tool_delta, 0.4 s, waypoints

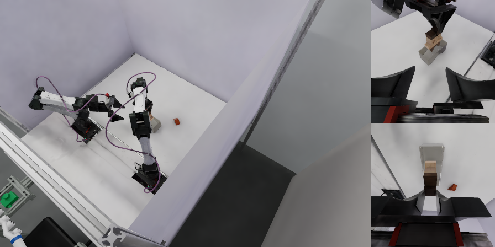R -251 1139 785, -13 99 8, 58 1 81, 29. L -412 1144 788, 96 26 10, 11 -1 -99, 90. Camera 1301, 0 85 52, 100 0 0

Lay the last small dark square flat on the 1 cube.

R499501502500499500497 L500500500500500500501
